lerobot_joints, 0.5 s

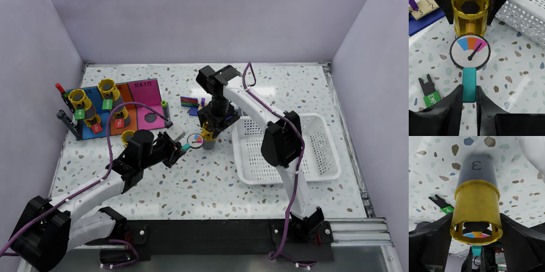R joints 36 133 128 -84 0 86, 339 -7 112, -1 3 -100, -76 -65 -1, 56. L joints -32 63 25 12 17 7, 256 91 123, 58 -70 -42, -77 -64 3, 18. Camera -165 19 967, 49 -1 -87, -1 -100 0
{"right_j1.pos": 35.8, "right_j2.pos": 132.8, "right_j3.pos": 128.1, "right_j4.pos": -84.4, "right_j5.pos": -0.2, "right_j6.pos": 85.8, "right_grip.pos": 65, "left_j1.pos": -31.9, "left_j2.pos": 62.6, "left_j3.pos": 25.4, "left_j4.pos": 11.5, "left_j5.pos": 16.6, "left_j6.pos": 6.6, "left_grip.pos": 21}

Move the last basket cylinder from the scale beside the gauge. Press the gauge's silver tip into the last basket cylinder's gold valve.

{"right_j1.pos": 36.2, "right_j2.pos": 134.2, "right_j3.pos": 128.9, "right_j4.pos": -84.8, "right_j5.pos": 0.6, "right_j6.pos": 85.2, "right_grip.pos": 50, "left_j1.pos": -31.3, "left_j2.pos": 60.1, "left_j3.pos": 23.3, "left_j4.pos": 12.2, "left_j5.pos": 16.8, "left_j6.pos": 6.4, "left_grip.pos": 0}
